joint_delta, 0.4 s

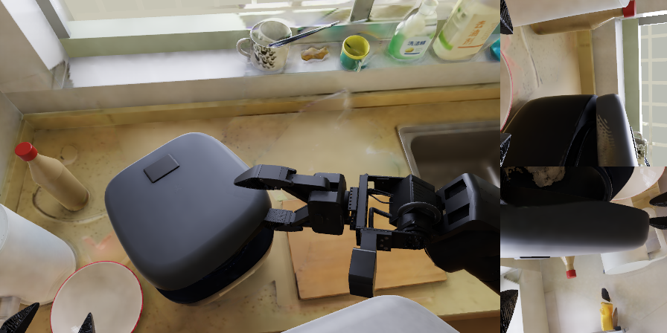R joints -21 -51 31 -128 18 -16 37, 381 29 293, 28 92 -29, 30 20 93, 73. L joints 68 8 35 -138 29 -1 -29, 262 346 161, 93 -24 -29, -25 -97 0, 92. Camera 149 34 821, 48 -4 -88, -8 -100 0

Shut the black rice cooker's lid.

R589437482546630367350499
